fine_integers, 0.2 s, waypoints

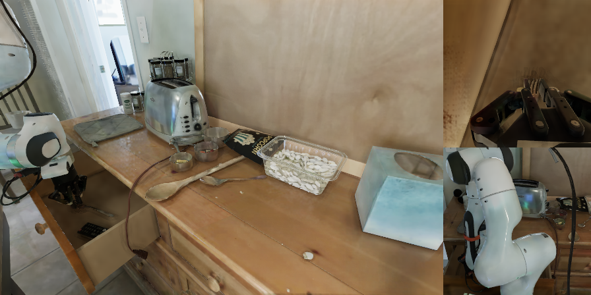R 264 216 -219, -2 0 -100, 84 54 -2, 21. Camera 282 -590 339, 57 66 -48, 75 -66 -1
26434,21606,-21854,-15042,-27346,102,2062

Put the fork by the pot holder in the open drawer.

27350,21273,-22902,-15004,-27534,52,26
